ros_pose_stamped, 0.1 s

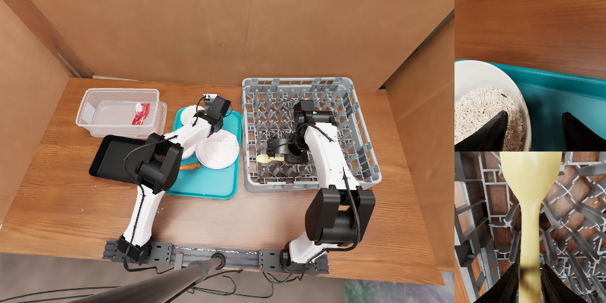R 335 -240 147, 0 3 -100, 100 5 0, 18. L 560 74 44, 65 23 -72, 17 -97 -16, 46. Camera 35 -36 872, 40 2 -92, 6 -100 1
right_pose: {position: {x: 0.3355, y: -0.2399, z: 0.1472}, orientation: {x: -0.690, y: -0.723, z: -0.012, w: 0.011}}
right_gripper: {position: 0.0175}
left_pose: {position: {x: 0.5604, y: 0.0739, z: 0.0443}, orientation: {x: -0.927, y: -0.051, z: -0.356, w: 0.105}}
left_gripper: {position: 0.0465}

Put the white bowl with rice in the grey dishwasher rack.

right_pose: {position: {x: 0.3389, y: -0.2411, z: 0.1309}, orientation: {x: -0.680, y: -0.733, z: -0.006, w: 0.018}}
right_gripper: {position: 0.0000}
left_pose: {position: {x: 0.5616, y: 0.0769, z: 0.0372}, orientation: {x: -0.929, y: -0.049, z: -0.352, w: 0.107}}
left_gripper: {position: 0.0379}
